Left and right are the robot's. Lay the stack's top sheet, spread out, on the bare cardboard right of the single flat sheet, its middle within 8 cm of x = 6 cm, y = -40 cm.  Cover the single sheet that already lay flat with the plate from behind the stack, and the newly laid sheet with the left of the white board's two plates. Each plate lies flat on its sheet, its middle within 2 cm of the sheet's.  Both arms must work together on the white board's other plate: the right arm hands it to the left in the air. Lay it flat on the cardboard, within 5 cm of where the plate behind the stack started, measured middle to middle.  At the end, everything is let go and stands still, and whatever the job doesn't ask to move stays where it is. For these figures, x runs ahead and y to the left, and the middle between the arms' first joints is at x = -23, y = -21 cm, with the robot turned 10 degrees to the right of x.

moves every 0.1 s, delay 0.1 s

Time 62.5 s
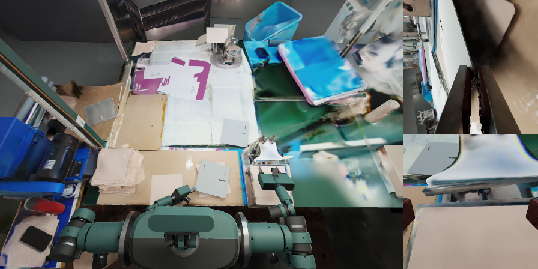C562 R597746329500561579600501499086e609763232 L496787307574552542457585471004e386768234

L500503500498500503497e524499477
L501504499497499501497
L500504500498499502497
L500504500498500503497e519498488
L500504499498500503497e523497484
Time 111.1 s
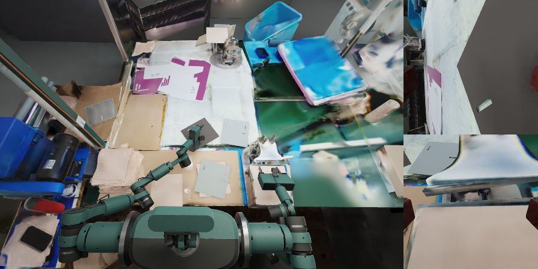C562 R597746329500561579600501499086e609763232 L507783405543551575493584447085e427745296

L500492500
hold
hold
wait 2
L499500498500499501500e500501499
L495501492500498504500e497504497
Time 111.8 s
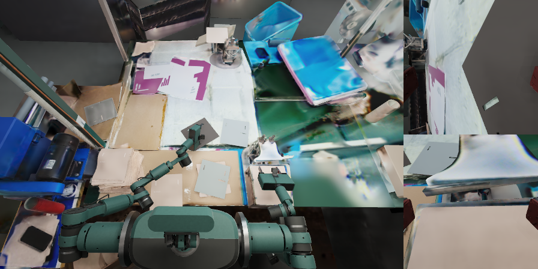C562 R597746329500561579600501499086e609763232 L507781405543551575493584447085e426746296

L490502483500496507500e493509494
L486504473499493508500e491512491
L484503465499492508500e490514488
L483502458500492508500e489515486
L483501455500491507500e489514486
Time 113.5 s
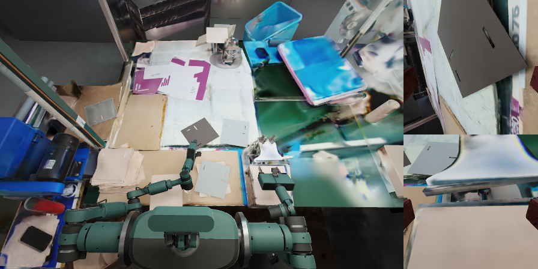C562 R597746329500561579600501499086e609763232 L494784377515556581489583445085e419756286

L501510501
L502503505502500499500
L502499508504500499500e508502489
L502499509504501500500e511503485
L503501507503500499500
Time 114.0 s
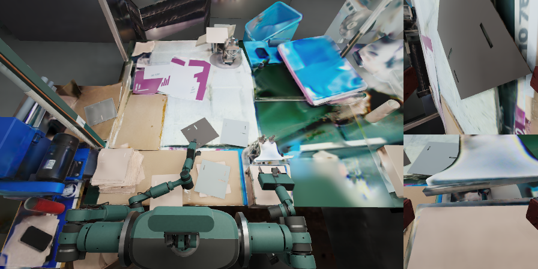C562 R597746329500561579600501499086e609763232 L495786379516552584490585449085e422758280

L502500504
L501501503
L501502504e511500489
L502503505e513500488
L503503503500500499500
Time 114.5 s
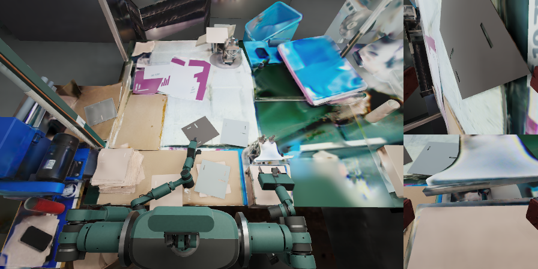C562 R597746329500561579600501499086e609763232 L495787382516551585490586450085e426757277

L501502504
L501502504
L501502504e506499496
L501502503e506499494
L500502502
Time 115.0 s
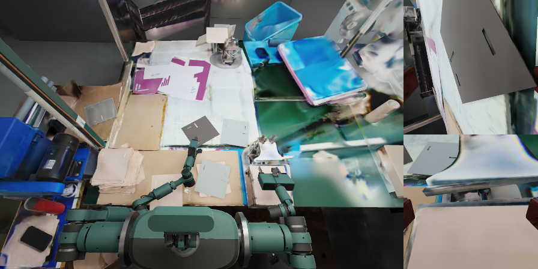C562 R597746329500561579600501499086e609763232 L497787384516550585491587451085e428757276

L501501503
L501500503
L501500503
L501500503
L501500503
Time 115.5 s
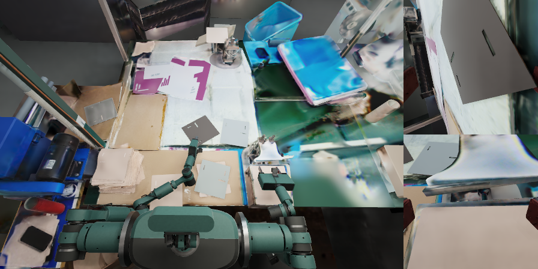C562 R597746329500561579600501499086e609763232 L497787385517550585491587451085e430756277

L501500504
L501501504
L501501503
hold
hold
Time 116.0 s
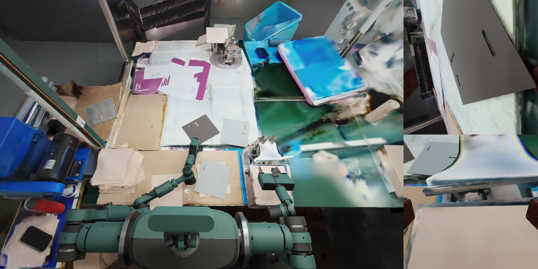C562 R597746329500561579600501499086e609763232 L498787387517550585491587451085e430755278

hold
hold
L499500500501500500460
L499500500501500500460
L500500500500500500460
L501500500500500500460
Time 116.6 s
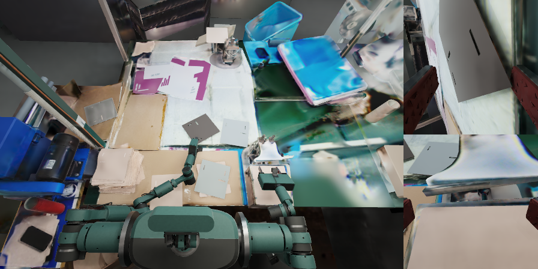C562 R597746329500561579600501499086e609763232 L497788387516550585491587451041e430755278

L500500500500500500460
L500499500500500500476
L500500500500500500494
hold
hold
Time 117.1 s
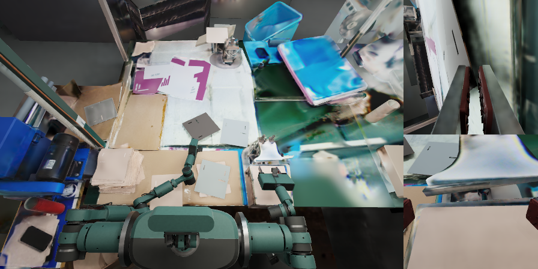C562 R597746329500561579600501499086e609763232 L497788387516550585491587451005e428756277

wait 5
L498500499501500500496e497502498
L492499496503501500496e491508492
L485498491505502499496e482514484
L479497483507502499496e474520476
L475495475509503499496e467522468
L472491467510504499496e461522461
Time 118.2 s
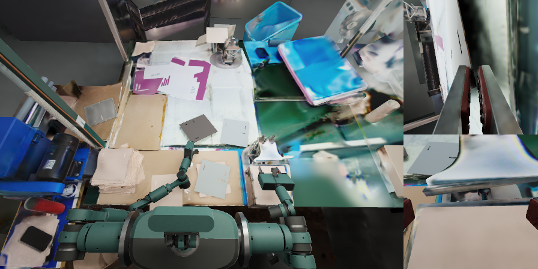C562 R597746329500561579600501499086e609763232 L489786381520540590491592461004e418762268

L471486459511505498497e457519456
L472481453511506498498e454515452
L474477449510507498498e453509451
L475473447509507497499e454504453
L477470449508507497500e457499456
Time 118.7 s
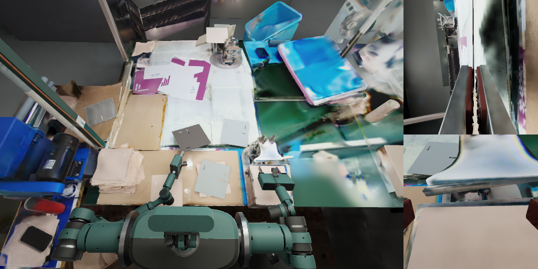C562 R597746329500561579600501499086e609763232 L474773357531520593493598481001e397769246

L480471454506507498500e462495462
L483474462505505498500e469493469
L488480472504504498500e477494477
L493488484502502499499e486496487
L497496493e495498495
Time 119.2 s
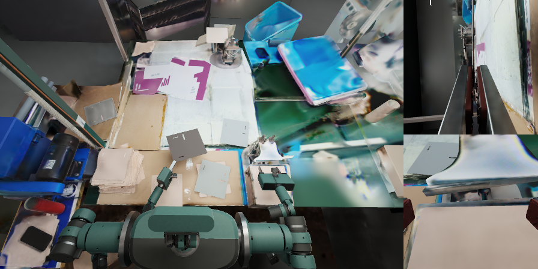C562 R597746329500561579600501499086e609763232 L467761340540511591495599490002e382767231

hold
hold
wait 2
L496503496e493498498
L486511483499501503499e478493490
L474520466497501506499e460486481
